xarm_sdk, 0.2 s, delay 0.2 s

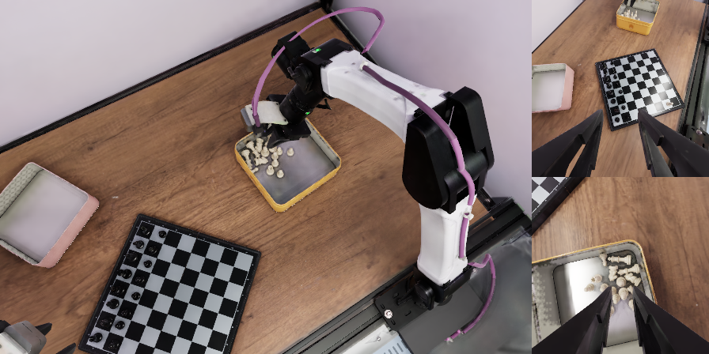R 432 -198 76, 7 49 -87, 99 -16 -1, 26. L 258 272 204, 27 -61 -75, -91 -42 1, 44. Camera 152 -9 750, 29 -19 -94, -52 -86 2
right.set_servo_cartesian([431.7, -198.2, 75.5, -179.3, -30.0, 80.6])
right.set_gripper_position(257)
left.set_servo_cartesian([258.1, 272.3, 203.7, 178.9, -41.7, -64.2])
left.set_gripper_position(432)

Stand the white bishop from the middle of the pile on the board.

right.set_servo_cartesian([428.8, -194.4, 59.7, -179.4, -30.0, 80.1])
right.set_gripper_position(323)
left.set_servo_cartesian([258.1, 272.4, 203.5, 178.7, -41.7, -64.2])
left.set_gripper_position(430)
